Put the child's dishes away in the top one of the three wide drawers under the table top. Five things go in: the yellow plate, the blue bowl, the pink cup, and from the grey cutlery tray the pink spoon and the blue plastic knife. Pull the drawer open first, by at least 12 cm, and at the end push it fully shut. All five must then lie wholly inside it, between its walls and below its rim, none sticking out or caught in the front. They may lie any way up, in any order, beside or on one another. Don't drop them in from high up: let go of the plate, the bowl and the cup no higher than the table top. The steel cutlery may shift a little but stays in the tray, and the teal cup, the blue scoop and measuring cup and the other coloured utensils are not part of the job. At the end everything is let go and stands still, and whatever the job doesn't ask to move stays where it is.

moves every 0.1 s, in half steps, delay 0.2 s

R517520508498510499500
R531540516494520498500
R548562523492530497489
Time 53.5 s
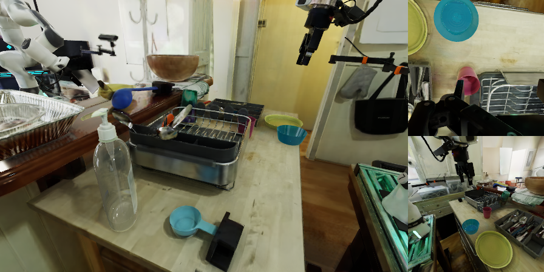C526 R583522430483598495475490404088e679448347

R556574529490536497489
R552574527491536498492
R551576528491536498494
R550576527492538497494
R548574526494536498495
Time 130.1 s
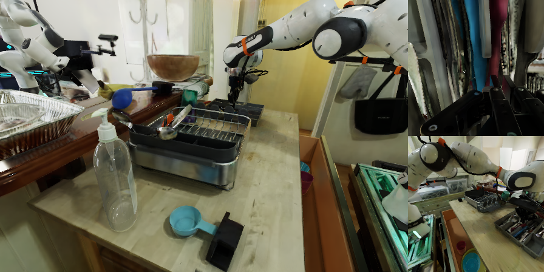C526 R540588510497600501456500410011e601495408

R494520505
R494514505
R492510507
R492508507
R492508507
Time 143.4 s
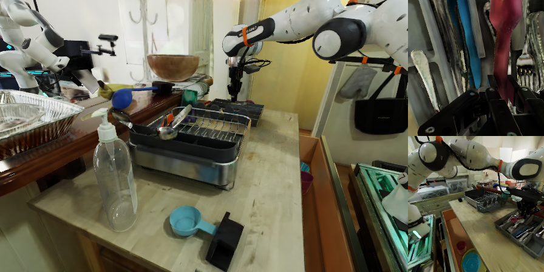C526 R541575509503600497446499416019e602494408

R504506498
R500506503
R496504505
R495502506
R495500506
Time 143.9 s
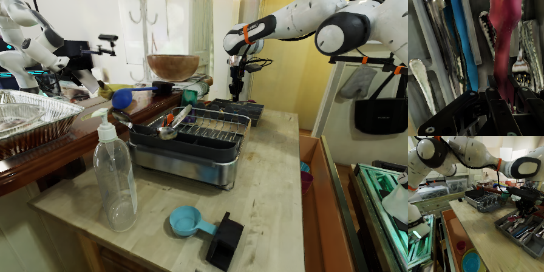C526 R543575507503600496446498416019e602491407

R495502506
R495502506
R495500506
R495500506
R495500506
R495500506
R495502506
R496502505
R498502503
R498504503
R498504503
R523506492502508504490
R552508481506516509490
R580510467506524512490
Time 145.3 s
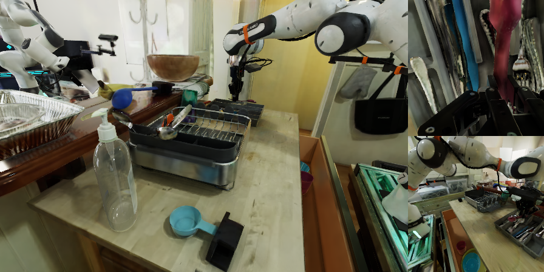C526 R542575508503600497446499416019e602490406

R600504443504530515490
R606496425502534517490
R583492422498526513490
R582492417498526516490
R584496418500528517490
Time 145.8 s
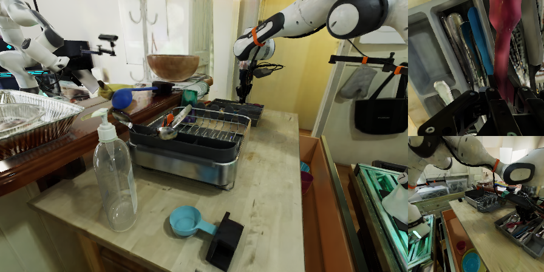C526 R554578509497600504436501423019e606480402

R594500421501530518490
R577498427499524514490
R579496427498526516490
R579496427500528520490
R589496427502530521490
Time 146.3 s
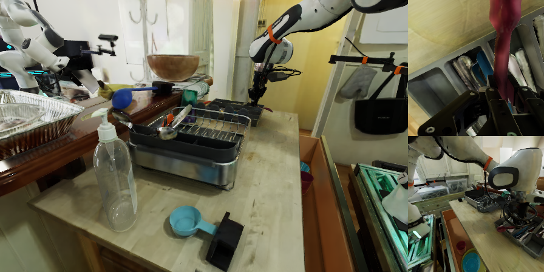C526 R569579502490599508425497434019e613467394

R572496434500524517490
R573494432500522517490
R575492433500524520490
R587494433502526521490
R571494441500520517490
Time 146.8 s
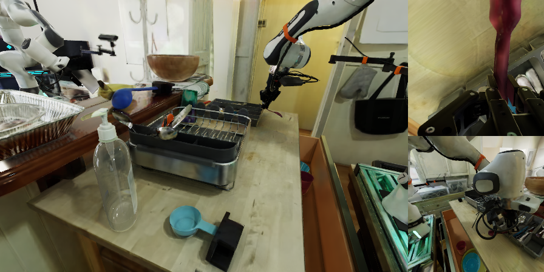C526 R581581497484598512416492446019e620460390

R574492438500520520490
R574492438502520521490
R585494436500524523490
R566492445501518518490
R567490443500518520490
